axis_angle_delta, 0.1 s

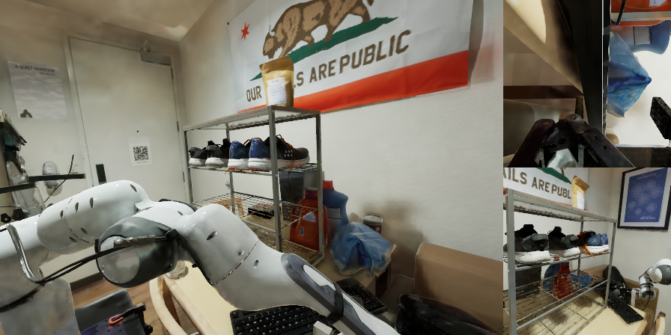R 629 -441 36, 88 48 -8, 9 0 100, 68. Camera 86 -651 527, 67 73 -12, 73 -68 -7

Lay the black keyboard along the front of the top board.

position: 0.0 0.1 -0.1; rotation: -0.05 -0.16 0.99 2.7; gripper: 5.8
